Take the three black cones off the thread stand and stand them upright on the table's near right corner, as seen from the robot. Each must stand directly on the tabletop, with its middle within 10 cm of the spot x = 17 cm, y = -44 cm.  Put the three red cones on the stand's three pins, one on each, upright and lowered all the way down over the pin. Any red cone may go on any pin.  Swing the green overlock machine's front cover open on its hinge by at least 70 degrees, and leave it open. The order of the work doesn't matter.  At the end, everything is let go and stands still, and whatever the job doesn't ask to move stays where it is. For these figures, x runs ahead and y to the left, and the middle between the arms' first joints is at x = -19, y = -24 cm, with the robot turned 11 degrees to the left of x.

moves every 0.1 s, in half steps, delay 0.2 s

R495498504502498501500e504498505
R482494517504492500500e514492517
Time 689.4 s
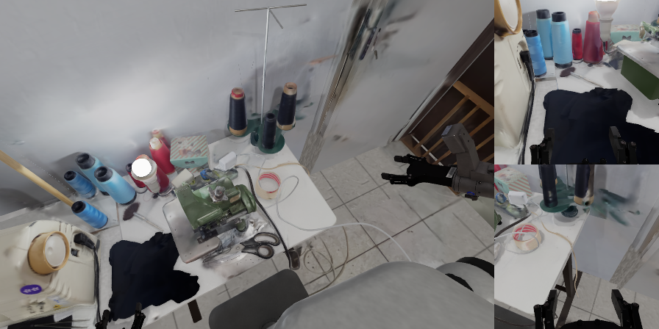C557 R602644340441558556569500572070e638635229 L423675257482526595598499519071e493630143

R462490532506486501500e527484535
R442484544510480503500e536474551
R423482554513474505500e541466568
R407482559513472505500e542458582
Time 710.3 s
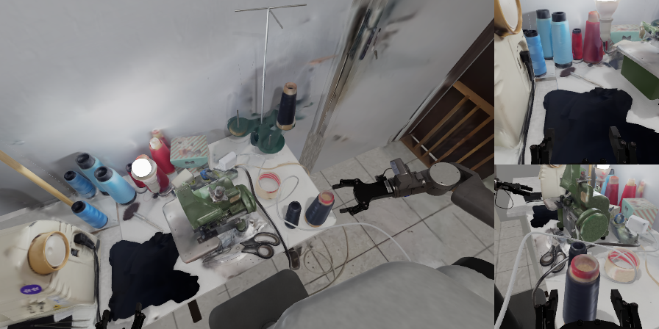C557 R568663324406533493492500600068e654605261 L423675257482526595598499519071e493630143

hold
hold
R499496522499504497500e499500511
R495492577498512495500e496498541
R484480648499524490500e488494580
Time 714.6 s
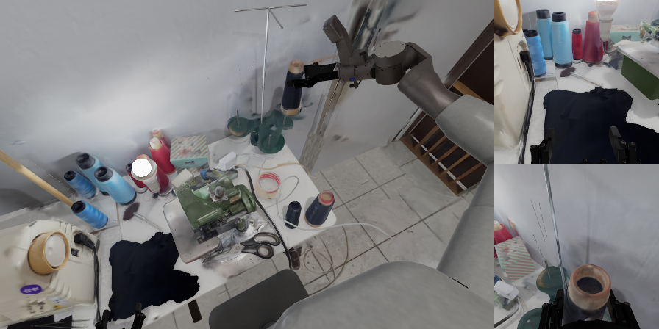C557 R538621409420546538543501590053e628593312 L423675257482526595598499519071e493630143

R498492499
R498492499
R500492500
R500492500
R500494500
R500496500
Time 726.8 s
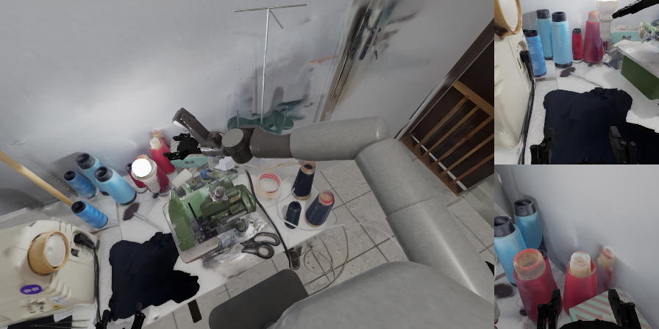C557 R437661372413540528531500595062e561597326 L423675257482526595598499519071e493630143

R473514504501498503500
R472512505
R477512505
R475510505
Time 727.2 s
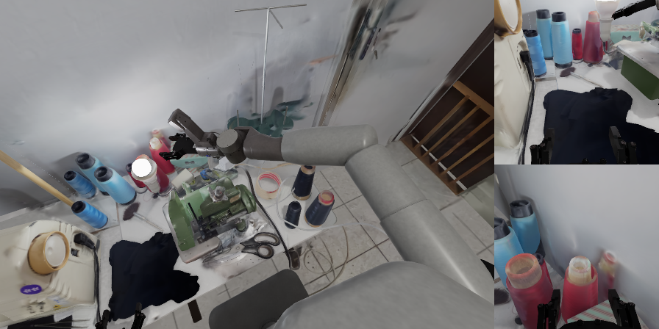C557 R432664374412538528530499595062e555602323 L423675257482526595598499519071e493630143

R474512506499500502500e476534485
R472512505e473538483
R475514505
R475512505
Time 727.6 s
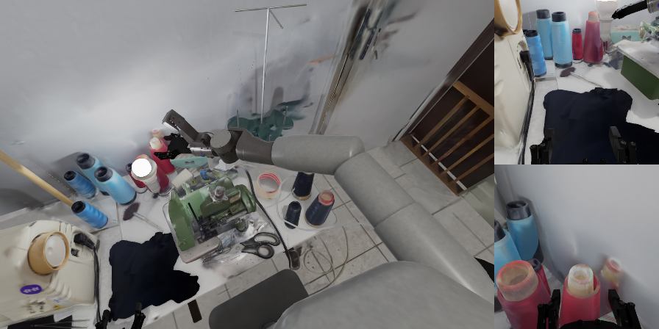C557 R427666376412537528530499595062e549607320 L423675257482526595598499519071e493630143

R477512505
R486508504500500500473
R496502500499500502473
R500500500500500500483
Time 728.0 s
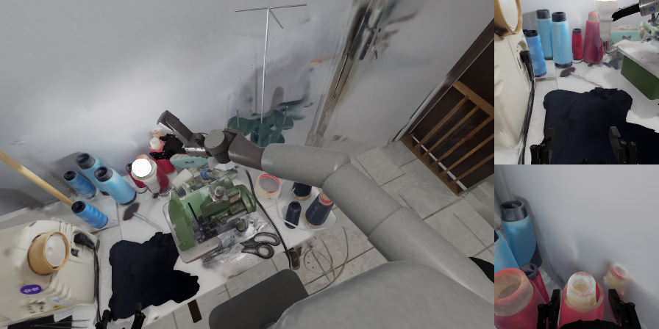C557 R423668377412537528530499595053e544612317 L423675257482526595598499519071e493630143

R501500498498498499483
R500500500498498499483
R500488500
R498476499
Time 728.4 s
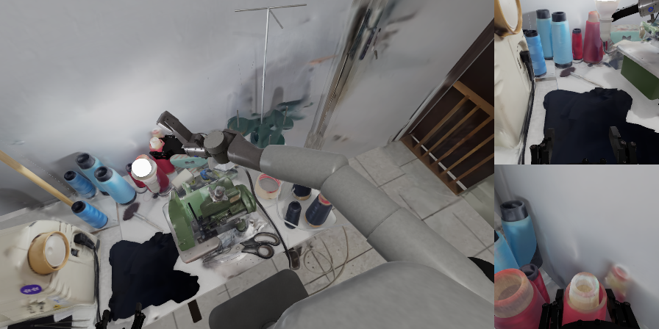C557 R423668377411537528530500596053e543612316 L423675257482526595598499519071e493630143

R500450500
R498428504
R498402504
R498386504
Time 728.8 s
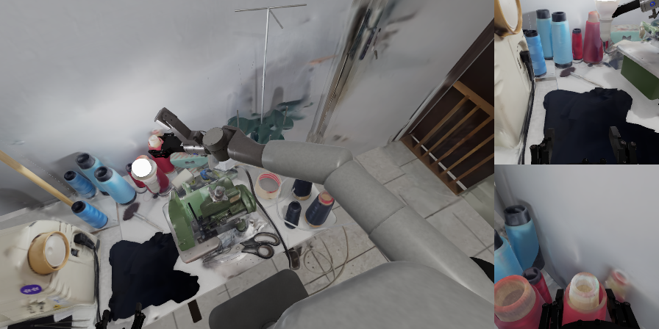C557 R423661376412539527529500596053e546607319 L423675257482526595598499519071e493630143

R514382496e550436525
R527388487e564438528
R552406471
R568420459
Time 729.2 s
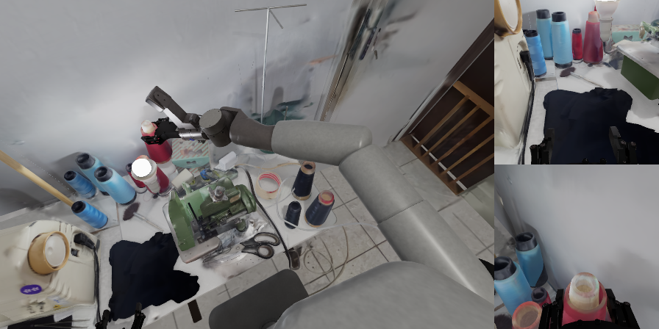C557 R425644375412539527530500595053e553596323 L423675257482526595598499519071e493630143

R577430455
R575428454
R575426454
R576426452
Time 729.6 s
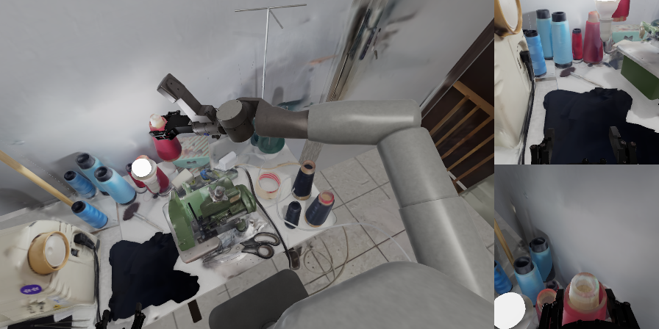C557 R439630367412539527530500595052e571585327 L423675257482526595598499519071e493630143

R544450474
R513474493
R501492498
R500494500
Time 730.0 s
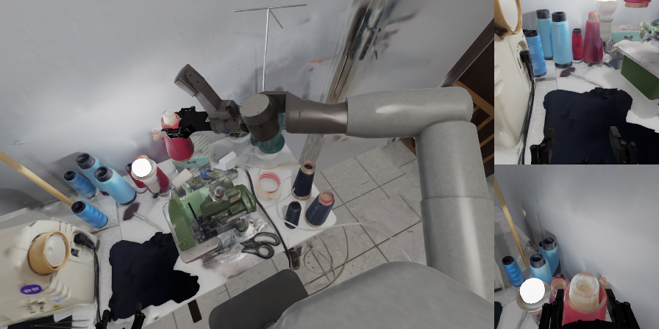C557 R450620360412538527530500596052e586578326 L423675257482526595598499519071e493630143

R499494502
R499494502
R500494500
R500496500
hold
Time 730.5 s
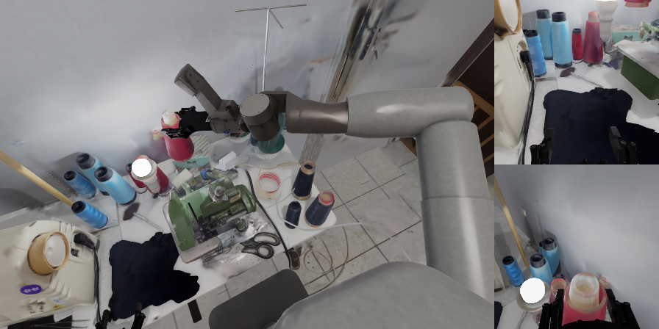C557 R450620360412538527529500596052e586578326 L423675257482526595598499519071e493630143

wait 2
R508498507499504502490e508508502
R531498526495514504490e529524505
R567502552489524508490e559546505
R606504578486534509490e585564498
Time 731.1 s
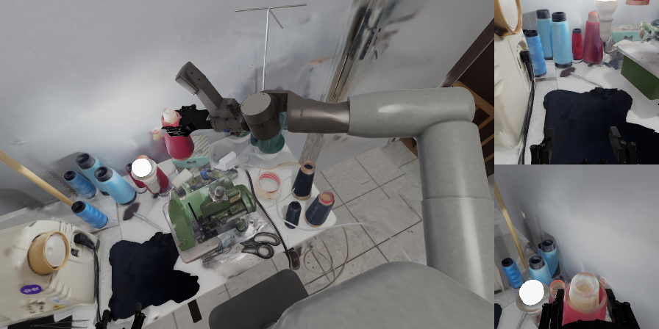C557 R452619362412537529532501595052e588580326 L423675257482526595598499519071e493630143

R644502599487546507490e602574487
R681504607490552506490e614576471
R710504607495554502490e619570453
R731504598498558495490e615556439
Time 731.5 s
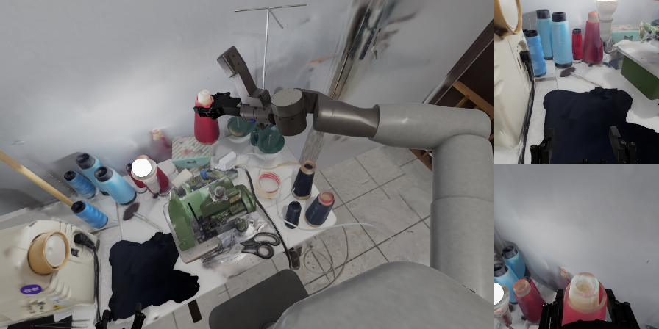C557 R476618379421536550557509582052e605591324 L423675257482526595598499519071e493630143

R731498577505556491490e602540433
R706494552507546488490e585526435
R665494530506536489490e562514445
R600494513504522493490e537506465
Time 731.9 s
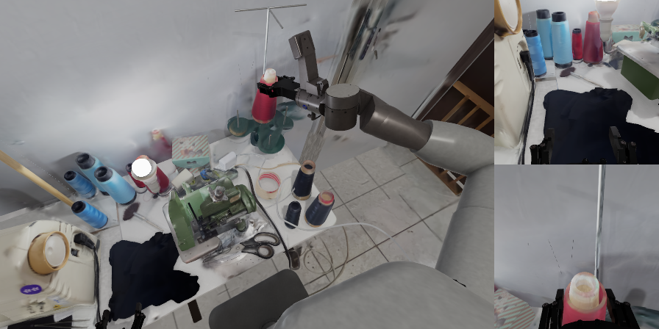C557 R522617398449537578585505553052e626601313 L423675257482526595598499519071e493630143

R538502502500508496490e515502485
R504504497
R497504496
R499504497
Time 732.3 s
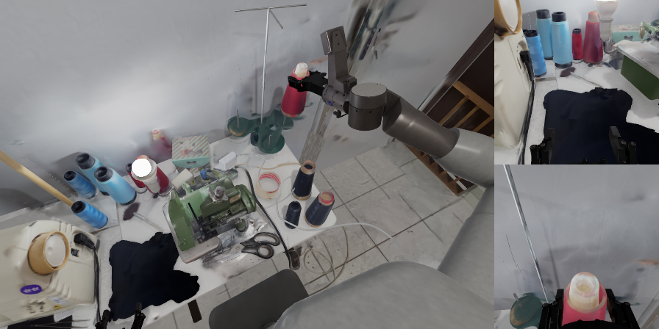C557 R540615402462537585591500541052e634603307 L423675257482526595598499519071e493630143

R498504499
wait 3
R495508509
R490514518
R489518521
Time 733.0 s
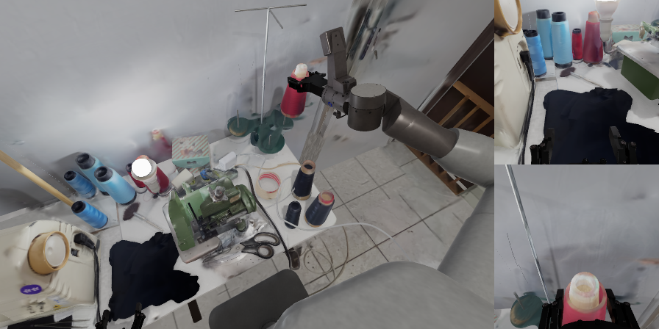C557 R540616402462537584591500541052e633603307 L423675257482526595598499519071e493630143

R489518521
R489518521
R488520523
R490516518
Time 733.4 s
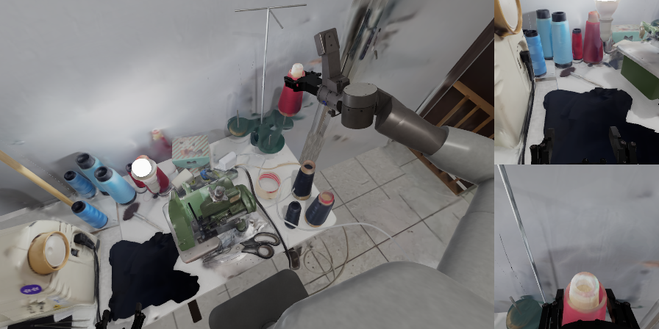C557 R538619406462537585591500541052e631604309 L423675257482526595598499519071e493630143

R495520509
R498526504
R500534500
R500534500
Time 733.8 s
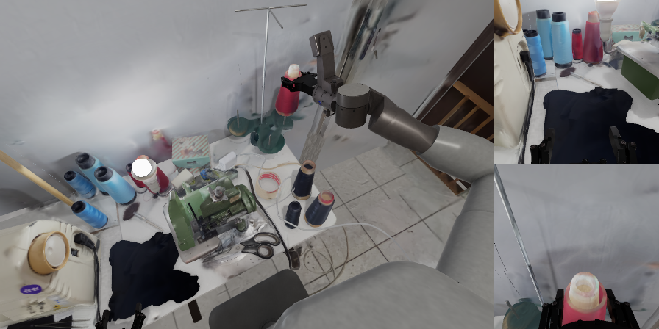C557 R536622409462537585591500541052e629605311 L423675257482526595598499519071e493630143

R500532500
R502532501
R501532503
R501532503
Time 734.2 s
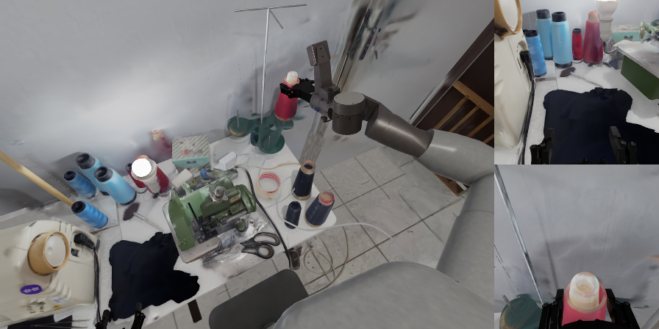C557 R536628409462537585591500541052e629606310 L423675257482526595598499519071e493630143

R500532500
R498532499
R497532501
R497532501
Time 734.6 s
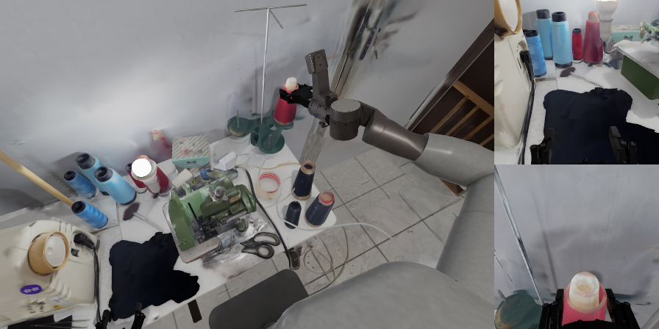C557 R536634409462537585591500541052e629608310 L423675257482526595598499519071e493630143

R500534500
R500532500
R500522500
R498514499
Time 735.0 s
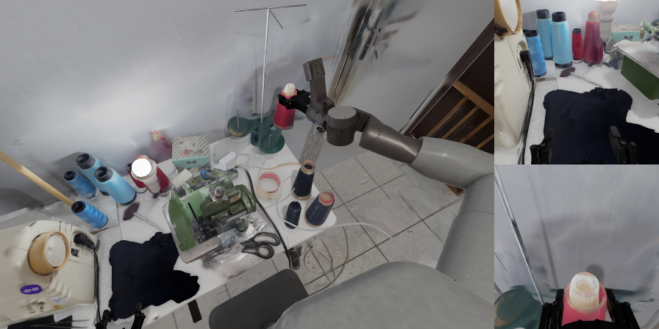C557 R536640409462537585591500541052e629609310 L423675257482526595598499519071e493630143

R500506500500500500516
R500504500500500500516
R499502502500500500512
hold
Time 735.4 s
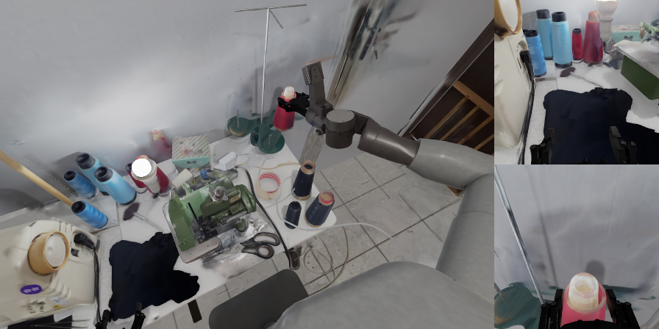C557 R536642409462537585591500541060e629609311 L423675257482526595598499519071e493630143

hold
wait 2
R515476465
R531450430
R545432425502494501500
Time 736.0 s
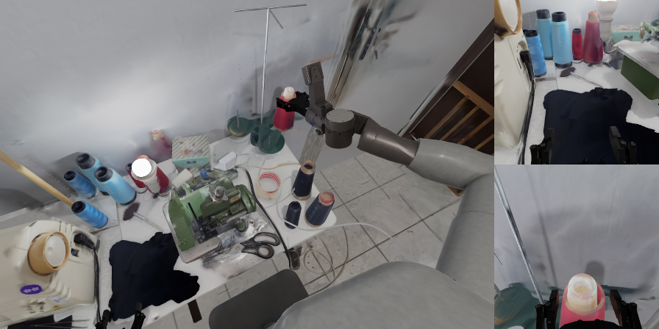C557 R537642408462538584591500541066e630609309 L423675257482526595598499519071e493630143

R553430431502490501500
R570432442502484501500
R575430450503476499500
R589432457503476499500
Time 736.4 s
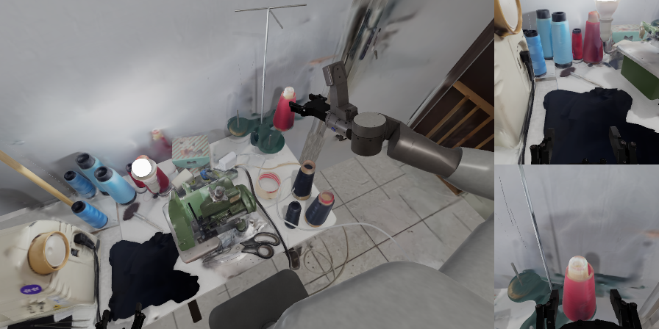C557 R545630393456538581588501547066e641603296 L423675257482526595598499519071e493630143

R588430459504476500500
R588432459503478499500
R590432460502478501500
R558456481502490501500
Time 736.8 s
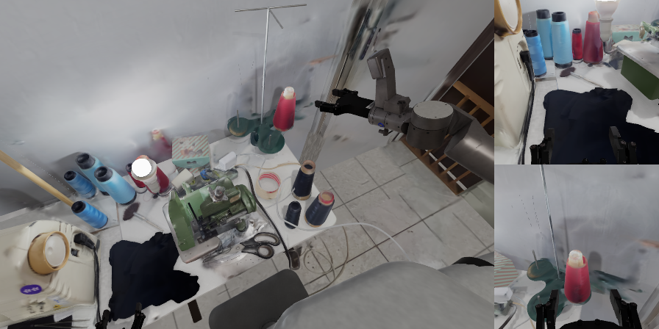C557 R560618382440538570576501565066e651596276 L423675257482526595598499519071e493630143

R529484502
hold
hold
hold
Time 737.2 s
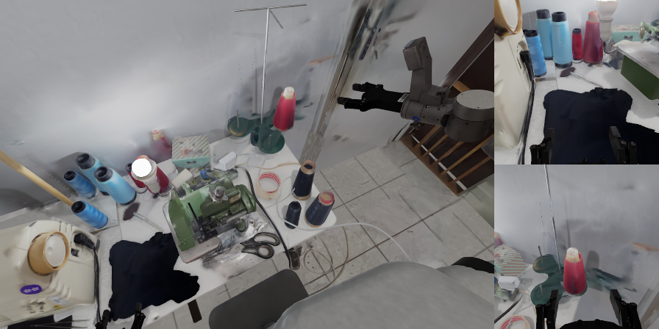C557 R569611379435537566571501570066e653595266 L423675257482526595598499519071e492630143

L500494530500506500500
L498488558502514501500
L498480576504518502500
L498488549503512499500
L498486549503510499500
L499486561502514501500
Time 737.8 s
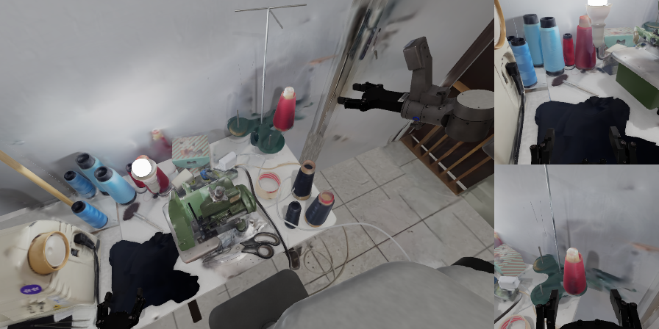C557 R569611379435537566571500570066e653595266 L423673267490525596599500510071e483636144

L498478574504518502500
L498486549502512501500
L498482546502510501500
L495478559500514500500
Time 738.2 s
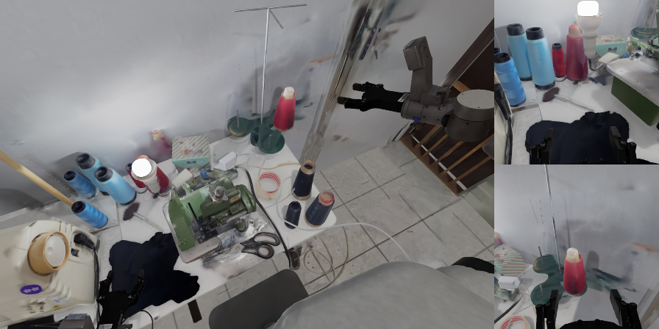C557 R569611379435537566571500570066e653595266 L422671279499524597600500501071e471642149

L494468570502516501500
L496476546502510501500
L490466556487506502500
L484452580471502503500
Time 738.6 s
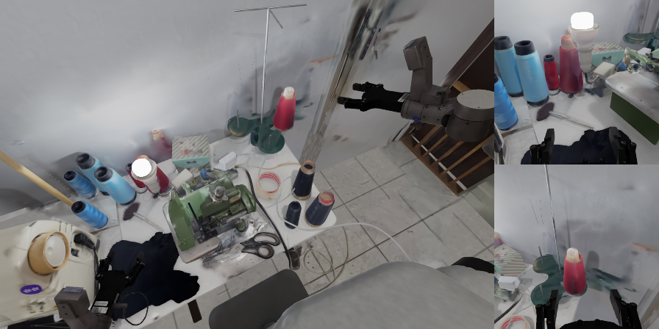C557 R569611379435537566571500570066e653595266 L421666290507524597600500493071e458647156

L484418593471504507500
L485412590473506508500
L476416591473506508500
L469424595471504507500
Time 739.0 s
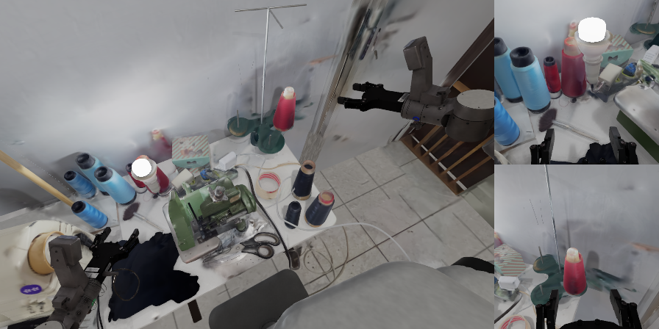C557 R569611379435537566571500570066e653595266 L418658304509544590600498491071e438647170

L468446580476516510500
L474462565484530509500e414388574
L464488553484530509500e437398566
L462496550484530509500
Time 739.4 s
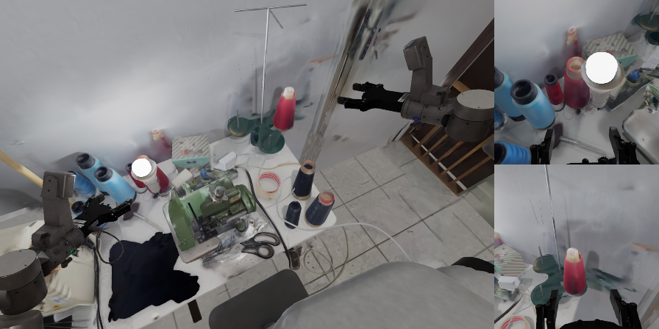C557 R569611379435537566571500570066e653595266 L415647321516560578598499481071e416636194

L467500553485530508500
L471500557485530506500
L479508564492530502500
L484512567497526501500
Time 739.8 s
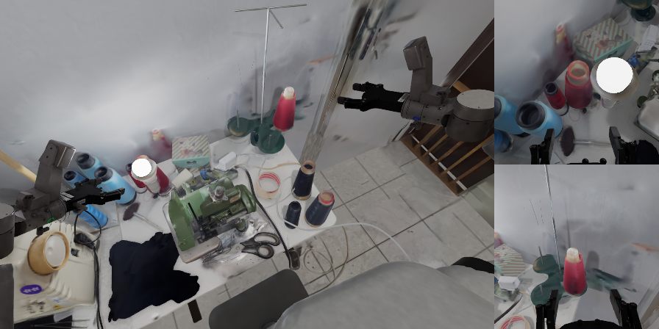C557 R569611379435537566571500570066e653595266 L409648330529570565591500458071e408621210

L490514547498518499500
L495512538501512498500
L497514535504510497500e509480541
L503516531504510497500e510478537
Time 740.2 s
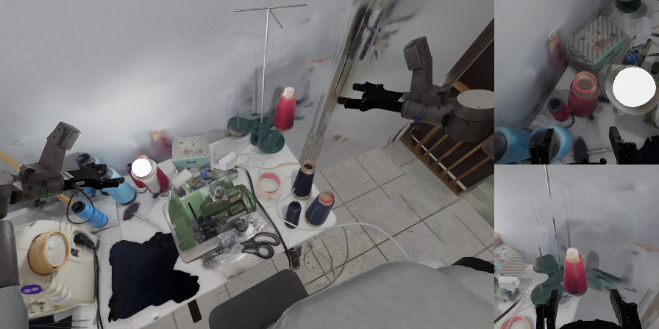C557 R569611379435537566571500570066e653595266 L406650341540572557582500443071e410616228

L497514523501508498500
L501510519501506498500
L500506516503504499500
L502506513
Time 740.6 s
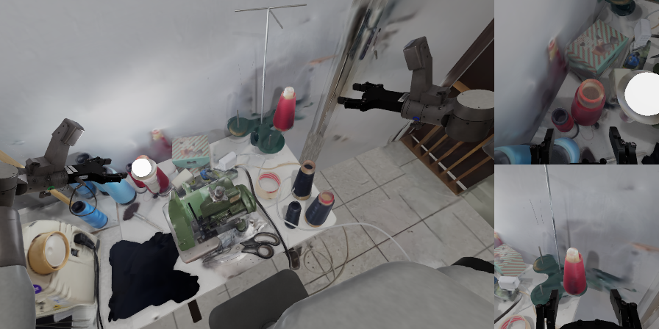C557 R569611379435537566571500570066e653595266 L407653347545570556578499438071e412614235

L501506512501504498500
L502506513e508482523
L500506513501504498500e507480520
L496508507
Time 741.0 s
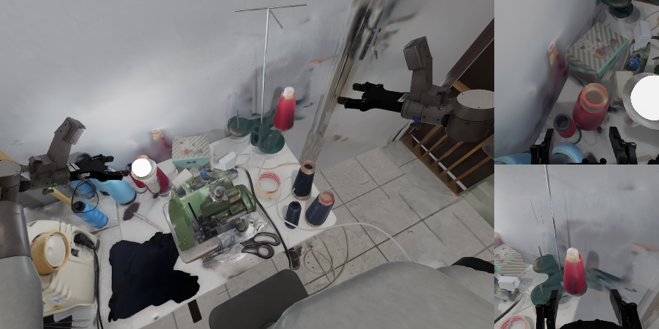C557 R569611379435537566571500570066e653595266 L407654350548568556576499435071e414613239

L498504504
hold
hold
hold
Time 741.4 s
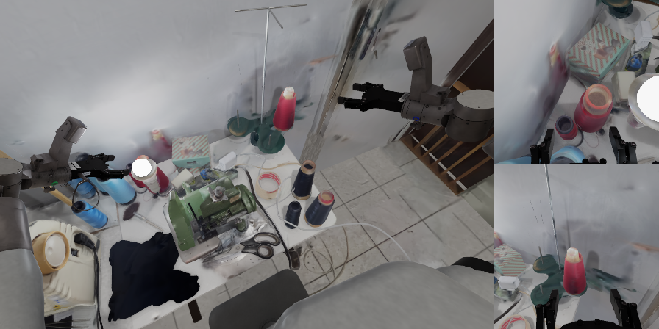C557 R569611379435537566571500570066e653595266 L406655351548568555576499434071e415611242

hold
L519516506
L535534510
L536544508
L528540506
L525534509
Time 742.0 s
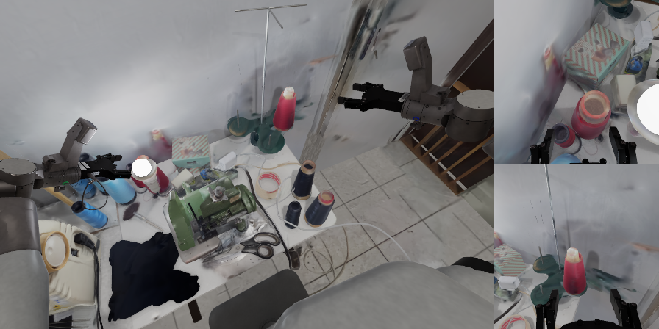C557 R569611379435537566571500570066e653595266 L411659353548568555575500434071e415613242

L527532510
L524526511
L523520512e505498507
L522516514e505494512
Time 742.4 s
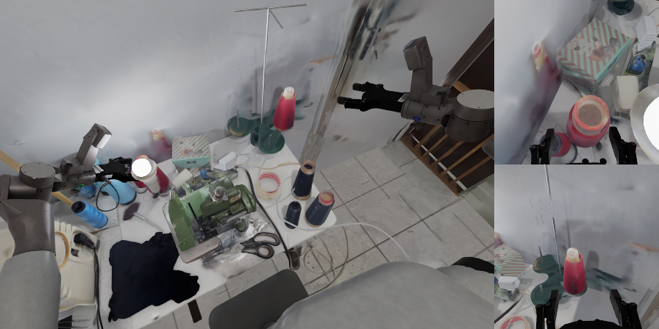C557 R569611379435537566571500570066e653595266 L416666354548568555575500434071e416616242

L517518514
L511510508499502502471
L505502503499500502471
L497500501499500502482
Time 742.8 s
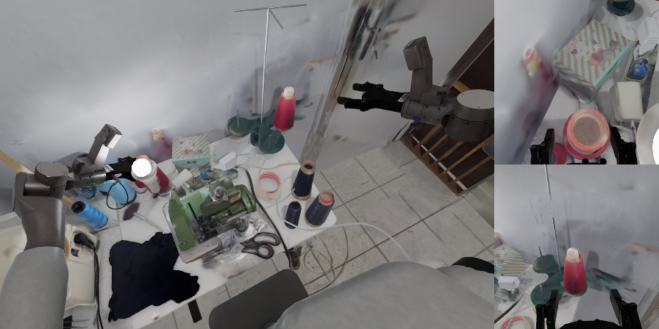C557 R569611379435537566571500570066e653595266 L420669357549568555575499434066e417616244

L496500498500500500485
L496500500502500501485
L497500501502500501485
L497486514
